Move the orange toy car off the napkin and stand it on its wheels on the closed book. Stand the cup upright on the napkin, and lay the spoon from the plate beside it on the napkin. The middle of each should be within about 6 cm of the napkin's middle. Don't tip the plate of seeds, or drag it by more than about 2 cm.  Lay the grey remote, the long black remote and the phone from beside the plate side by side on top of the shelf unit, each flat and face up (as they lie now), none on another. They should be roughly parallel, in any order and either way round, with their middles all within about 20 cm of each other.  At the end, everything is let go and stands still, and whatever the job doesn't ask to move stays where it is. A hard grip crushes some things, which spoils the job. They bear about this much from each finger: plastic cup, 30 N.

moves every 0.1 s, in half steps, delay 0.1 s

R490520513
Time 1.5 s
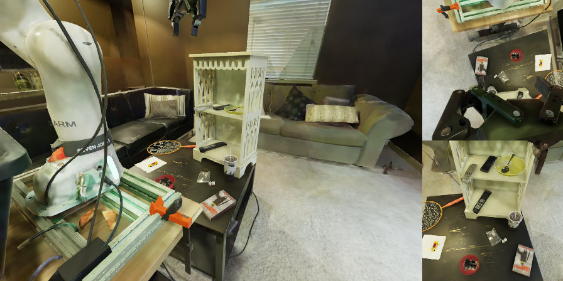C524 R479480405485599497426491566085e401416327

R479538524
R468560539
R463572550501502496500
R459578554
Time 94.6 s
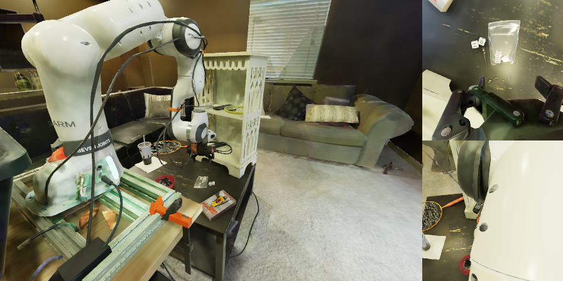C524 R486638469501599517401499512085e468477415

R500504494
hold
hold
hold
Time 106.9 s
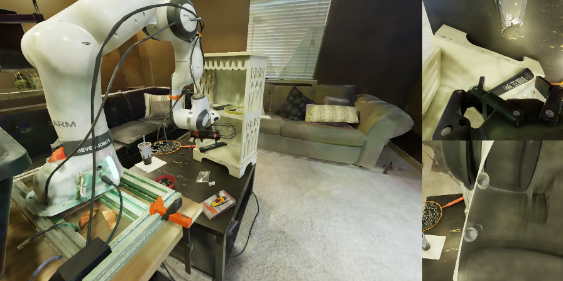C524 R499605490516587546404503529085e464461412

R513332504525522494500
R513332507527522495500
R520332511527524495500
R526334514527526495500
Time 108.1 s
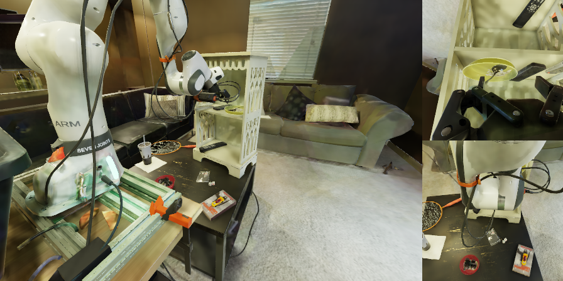C524 R518547496545567560420500560085e447432400

R509494528
R506500523
R505500524
R505500524
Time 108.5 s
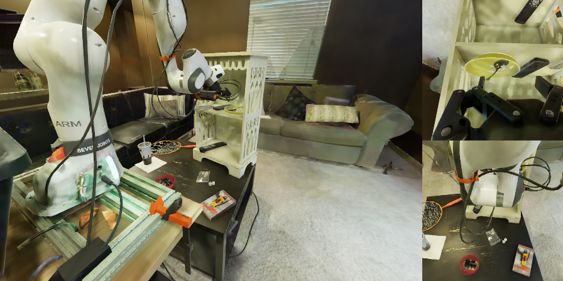C524 R519546497545566560420500560085e446432400

R503500523
R503502517
R503504511
R503508506
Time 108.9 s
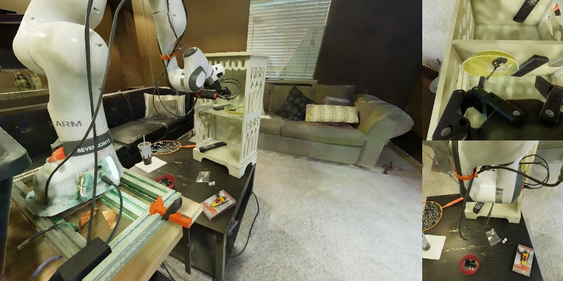C524 R519545499545567559421499561085e446432401

R501508501
R500506500
hold
hold
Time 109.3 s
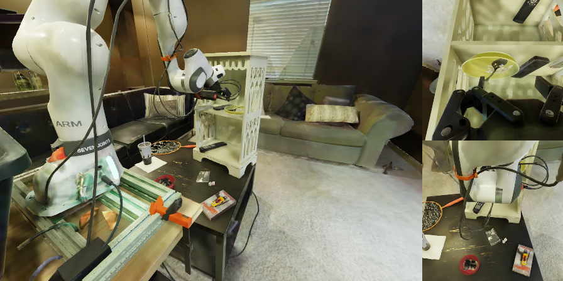C524 R519546500544567559421499561085e446433401

R500496500
R500496500
R501496499
R500496497
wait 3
R514502514501504499460
R530508526503508497460
R549516547503512497460
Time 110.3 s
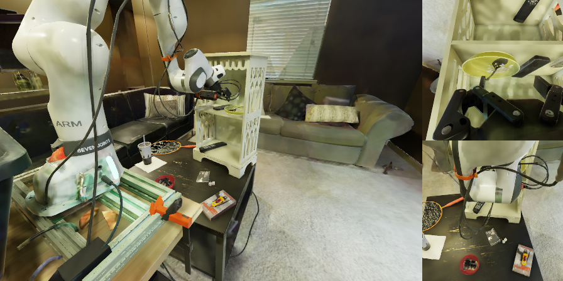C524 R520546500546567559422498562072e446434403

R562528563501514496460
R571538574501516496464
R576544579501516496474
R558538564500510497484
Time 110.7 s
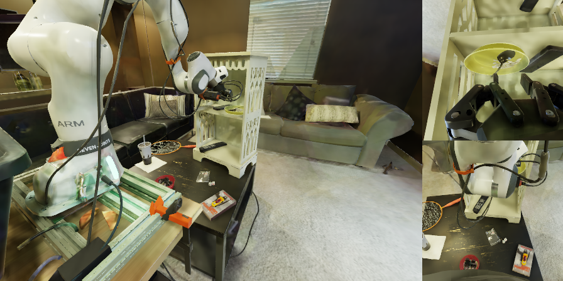C524 R529547507552564556428498569032e445440410

R561538564500512497494
R566536564500514497500
R553528554500512497500
R551532560500510497500
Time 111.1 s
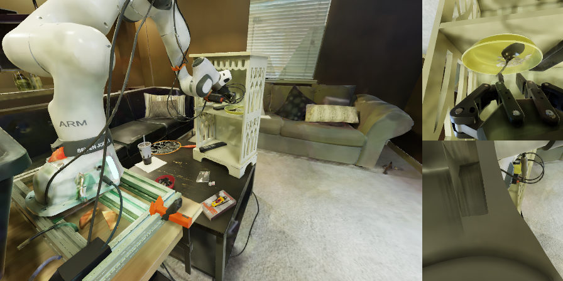C524 R537551515557563553432499574026e443450418

R548536557501510499500
R545534549500508500500
R539538540500506500500
R533542532
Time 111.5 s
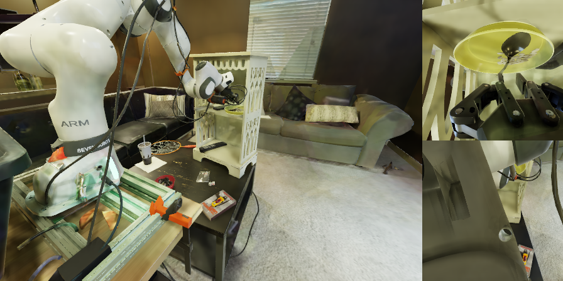C524 R542554521560561552435499576026e442458423

R524536524
R520536519
R517536514
R516534512
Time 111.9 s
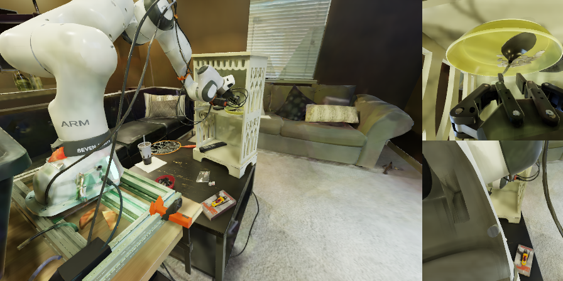C524 R544557523561561551436499577026e442464425

R514530508
R516530507
R516530507
R516532507
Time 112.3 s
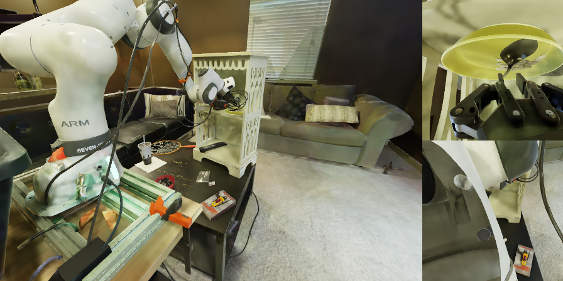C524 R545560524561560551436500577026e443466426

R514532505
R513528504
R513522504
R511516503
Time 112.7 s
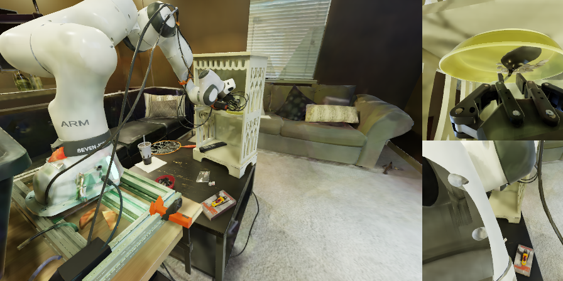C524 R546562525561560551436500577026e443468427

R509514503
R510514501
R508514500
R508512500
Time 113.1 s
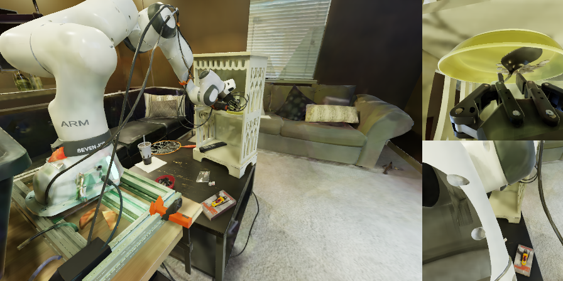C524 R546562525561561551436500577026e444469427

R504510501
R501506501
R497504503
R497500503
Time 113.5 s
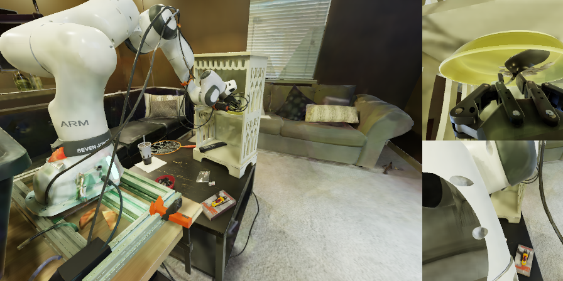C524 R547564525560562550436499577026e445470427

hold
hold
hold
hold
R499500499500500500474
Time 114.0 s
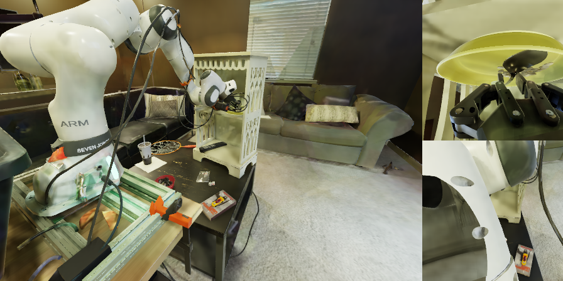C524 R547564525560562551436499577026e445470427

R499500499500500500474
R497498497500500500477
R497498497500500500488
R499496496500500500493
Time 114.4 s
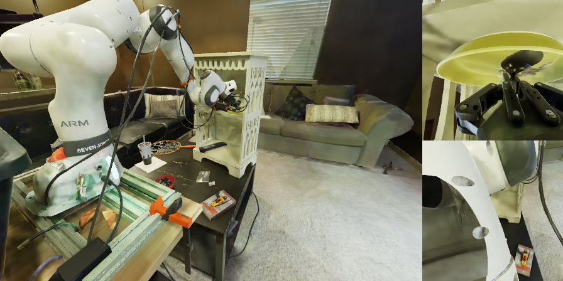C524 R547564525560562551436499577007e445470427

R497492494500500500493
R497492494500500500493
R497492494
R497492494
R497492494
R497492494
R497494494
R497496494
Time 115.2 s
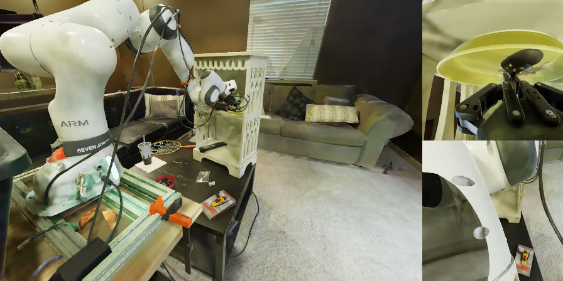C524 R547563525560562551436499577007e445470427

R496498496
R497500497
hold
hold
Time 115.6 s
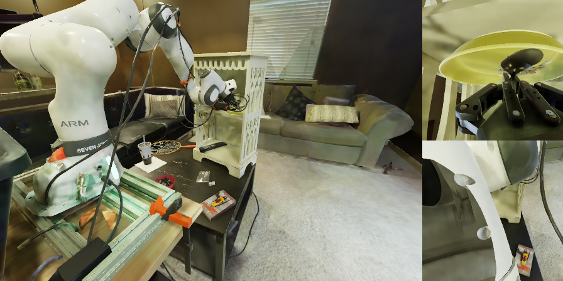C524 R547563524560562550437498577007e444469426

hold
hold
hold
R501488501
R501480501
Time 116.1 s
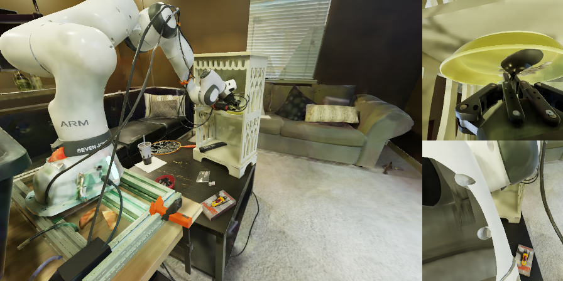C524 R547563524560562551436499577007e444468426

R500472500
R500466500
R496466493
R491468489
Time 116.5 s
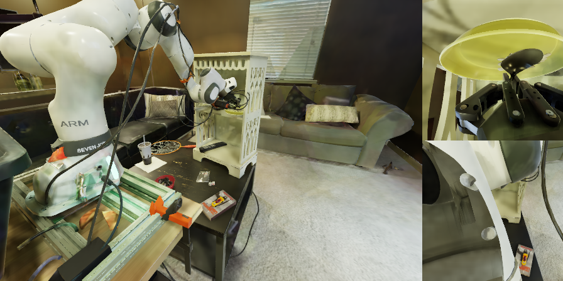C524 R547558525560561551436498577007e444466426

R480476475
R471482464
R465486455
R461488451
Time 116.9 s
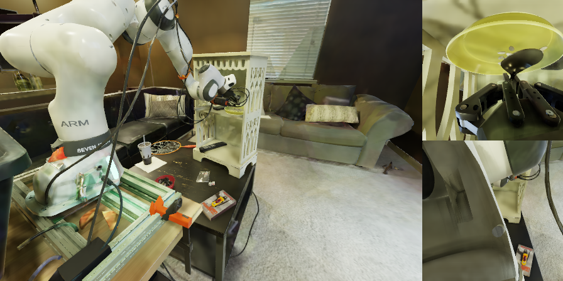C524 R545555522560561551436499577007e443461424

R455486448
R450484446
R438482440499496501493
R428480433
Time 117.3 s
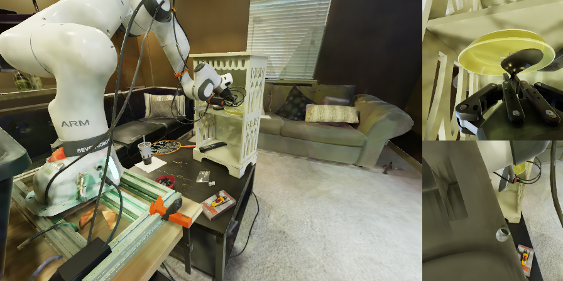C524 R539554515561561551436499577007e441454421

R424480429499494501493
R422480425497494500493
R421480424496494501493
R419480422497494503493
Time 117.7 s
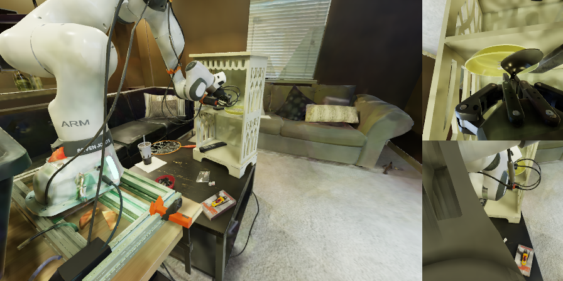C524 R528551506560560553434499575007e438446417

R437484439497494503493
R438490437494494506493
R439496436492492509493
R434498430490492510493
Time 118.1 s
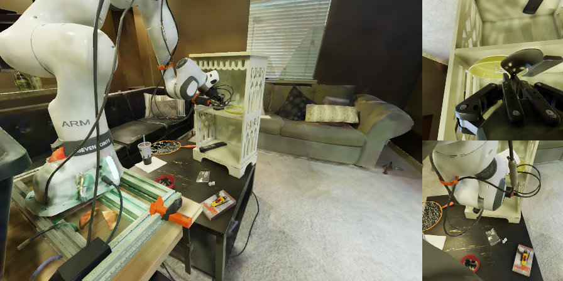C524 R518551498557563553432500573007e436438412

R447498443492494509493
R442502442492492509493
R438506443490492510493
R430512440489490512493
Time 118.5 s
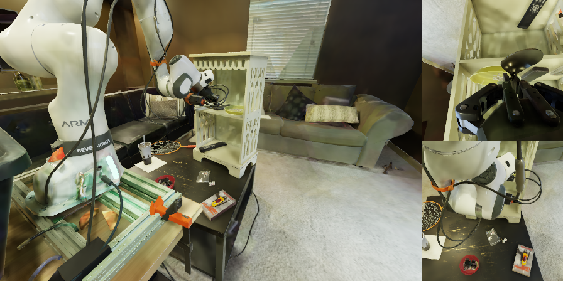C524 R508552490552567553429500570007e434432406

R445510450492492511493
R441520463492492511493
R439530471492490509493
R432542479490490510493
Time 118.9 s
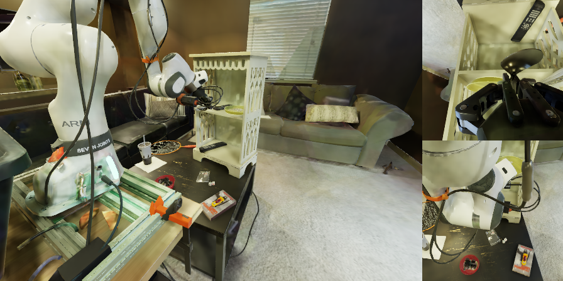C524 R498555484546572552425500566007e433429403

R449536484493492507493
R452542498494492506493
R452548509496490504493
R447560518497490503493
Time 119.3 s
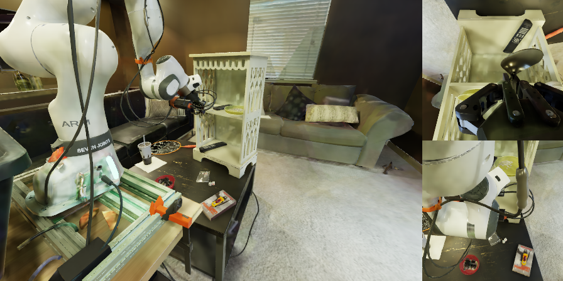C524 R487560482540576552421500561007e432429403

R461556518499492501493
R461564521499494501493
R459570525499492501493
R452576532500492503493
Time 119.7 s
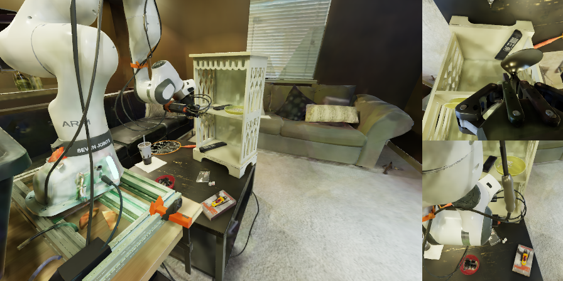C524 R478567483536577552417501555007e431432407

R467564532
R465568536501496501493e483560558
R464572537500494503493e478564560
R455578540500492503493
